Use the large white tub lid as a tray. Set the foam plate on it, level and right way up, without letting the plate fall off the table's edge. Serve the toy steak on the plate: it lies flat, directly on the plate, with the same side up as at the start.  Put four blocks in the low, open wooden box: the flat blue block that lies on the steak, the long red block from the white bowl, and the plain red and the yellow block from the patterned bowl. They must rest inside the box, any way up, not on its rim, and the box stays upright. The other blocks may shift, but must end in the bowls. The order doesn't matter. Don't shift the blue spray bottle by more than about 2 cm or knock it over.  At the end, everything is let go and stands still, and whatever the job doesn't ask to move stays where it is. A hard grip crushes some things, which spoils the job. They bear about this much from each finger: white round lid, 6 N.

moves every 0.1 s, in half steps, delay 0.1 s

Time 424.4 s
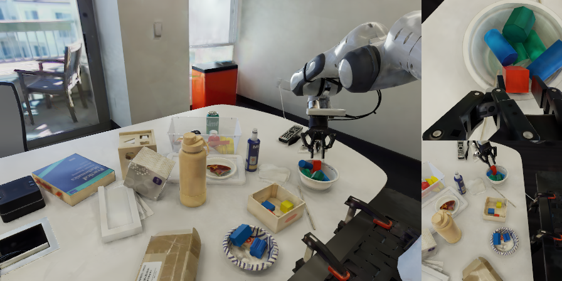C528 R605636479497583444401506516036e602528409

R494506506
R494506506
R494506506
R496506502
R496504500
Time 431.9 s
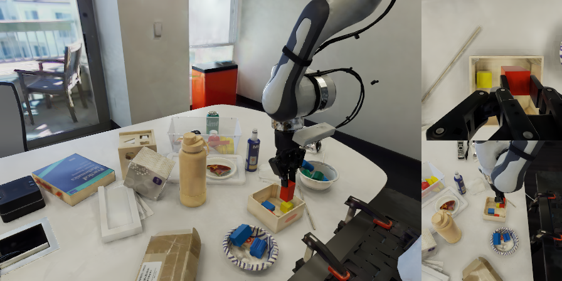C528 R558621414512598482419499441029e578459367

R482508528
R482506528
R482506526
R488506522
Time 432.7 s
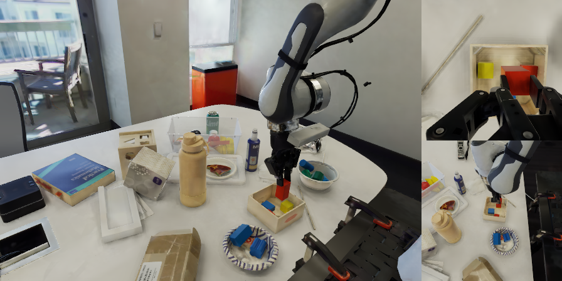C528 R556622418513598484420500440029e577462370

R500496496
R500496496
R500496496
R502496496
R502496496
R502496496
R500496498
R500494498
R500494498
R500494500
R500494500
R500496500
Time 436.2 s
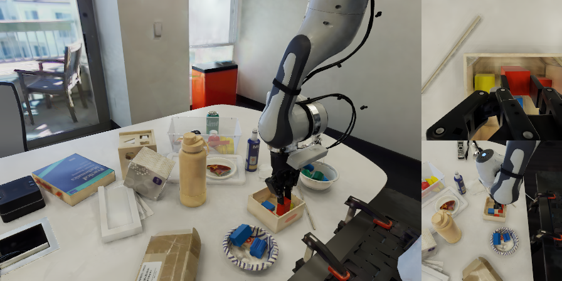C528 R558638415513598483419501441032e572472379

R496516504500498502507
R500510504
R502504504
hold
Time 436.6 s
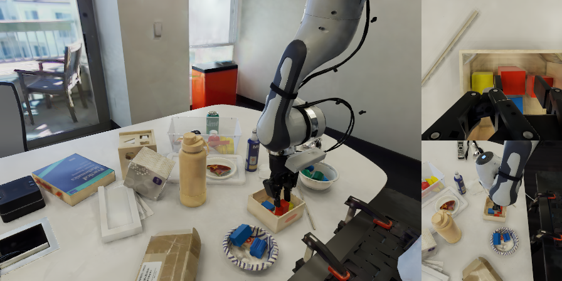C528 R557641415512598483419500441042e571474381

R500496500
R502494500
R502496498
R502496498
R502496498
R502496498
R502496498
R502496498
R502496498
R502496498
R502496498
R502496498
R502496498
R502496498
R502496498
R502496498
R502496498
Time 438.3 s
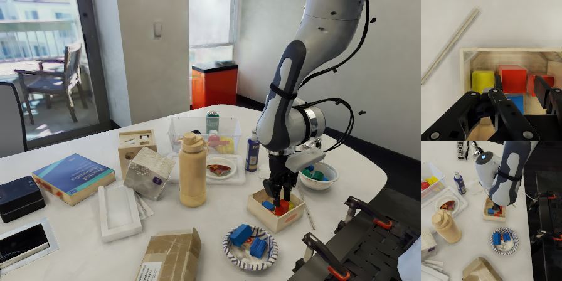C528 R557641416512598483420500440042e571474381

hold
hold
hold
R500480498
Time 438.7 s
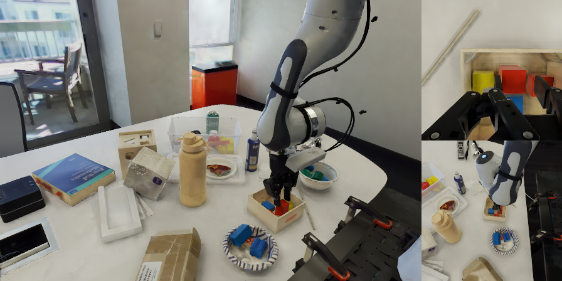C528 R557640416512598483420500441042e571473380

R500460500
R500434498500500500540
R500414498500500500540
R502388494500500500540
R506370490500500500535
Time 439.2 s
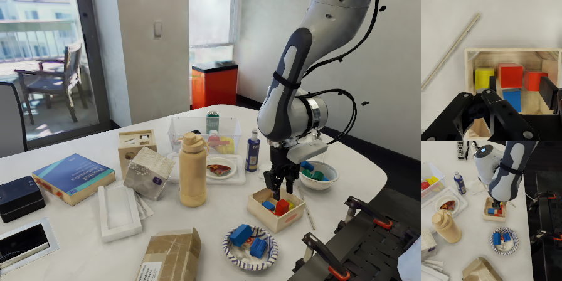C528 R557633416512598483419499441058e574468376

R508362486500498498526
R510358486502498498517
R512374486502498498508
R512392488
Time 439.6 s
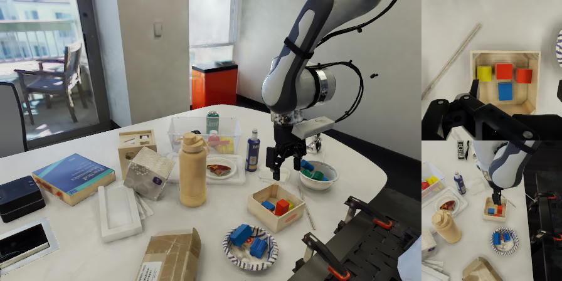C528 R557614415511598482420498440088e581457365

R510420490
R508444494
R506468498504504496500
R506486500504504494500
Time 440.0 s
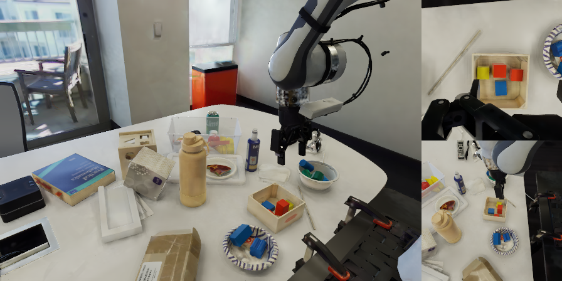C528 R558601414510598482420497440088e588450355

R506496504504502494500
R504500506502502494500
R502500508502502496500
R502500510504502496500
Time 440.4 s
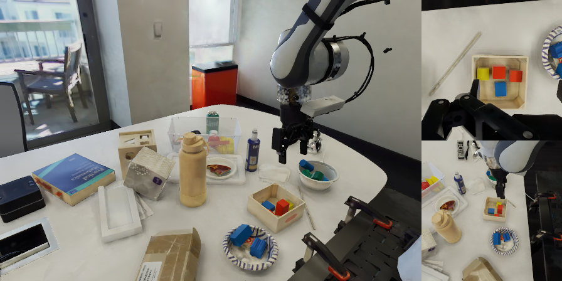C528 R558600413511598482420497440088e590450354

R500500510
R498500508
R496500506
R496500506
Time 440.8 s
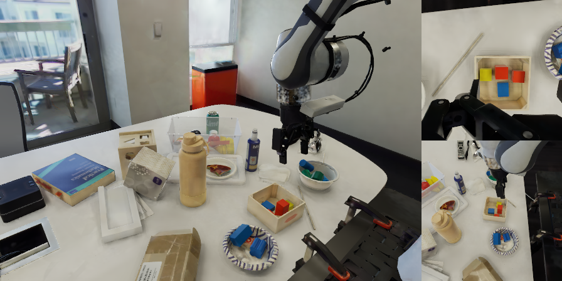C528 R559600413512598483420499440088e589450354

R498500508
R498500506
R500502504
hold
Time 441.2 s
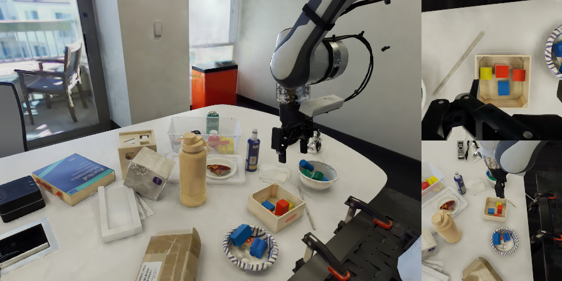C528 R559600414512598483420500441088e589450354

hold
hold
hold
hold
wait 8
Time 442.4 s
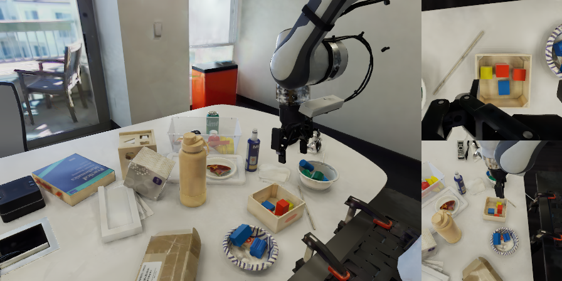C528 R559600414512598483420500441088e589450354

done
